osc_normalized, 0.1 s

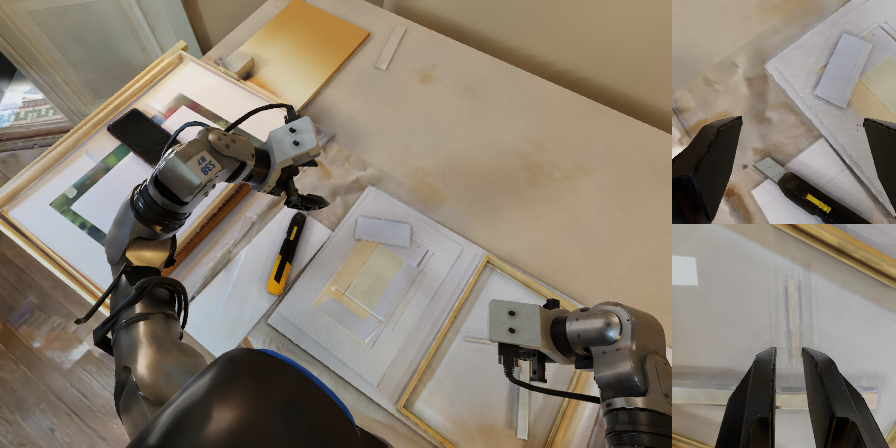R 293 -175 59, -13 26 -96, 92 38 -2, 14. L 328 175 128, 54 -47 -70, -65 -76 1, 69. Camera 105 -8 606, 35 23 -91, 56 -83 0

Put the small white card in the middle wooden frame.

[0.005, -0.093, 0.037, 0.074, 0.013, -0.188, 0.61, 0.045, -0.134, -0.075, 0.074, 0.050, -0.133, -0.59]
